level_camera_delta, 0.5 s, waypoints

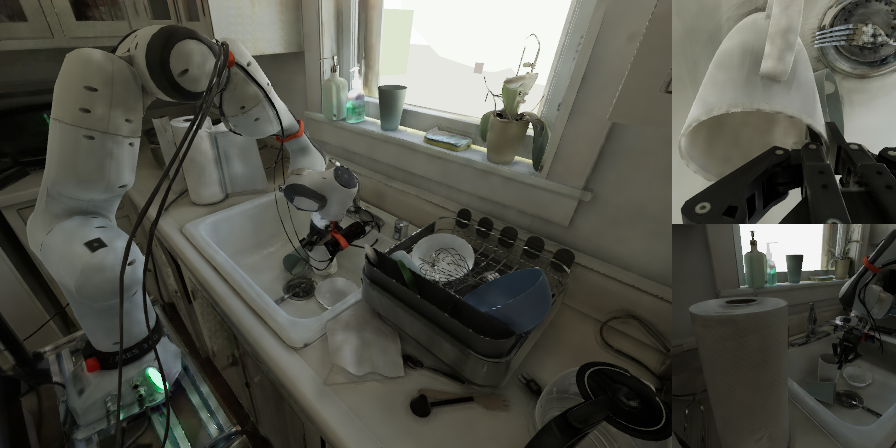R -84 633 852, -31 88 37, -68 7 -73, 7. Camera 577, 0 54 84, 100 1 0

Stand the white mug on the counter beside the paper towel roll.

R498440495500500500493
